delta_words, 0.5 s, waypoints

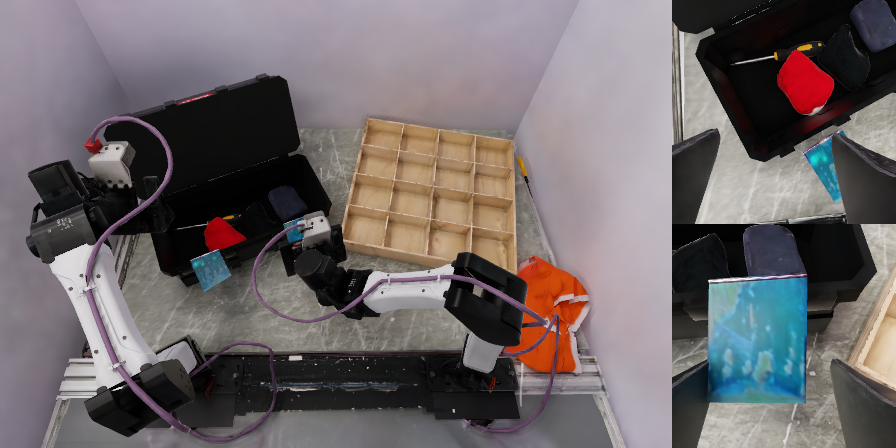R -54 833 449, -31 29 90, 94 -3 33, 85. L -357 668 426, 12 64 76, 99 -11 -6, 85. Camera 956, 1 86 52, 100 -1 0

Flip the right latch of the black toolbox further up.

R left 10 up 9 near 1 tipaway 13 ccw 1 tipleft 7 open 1 L right 5 up 12 away 65 tipaway 1 ccw 23 tipright 16 open 1
